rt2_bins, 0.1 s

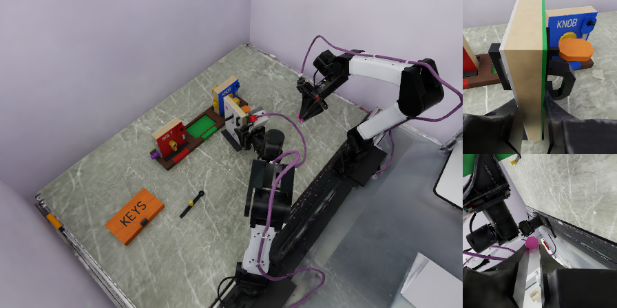R 203 -204 166, 30 79 -53, -42 -39 -82, 14. L 340 -38 139, 96 -26 -6, -26 -97 2, 20. Camera -47 446 939, 36 -41 -84, -75 -67 0

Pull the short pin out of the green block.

0 128 128 128 128 128 128 255 128 130 122 132 128 131 255
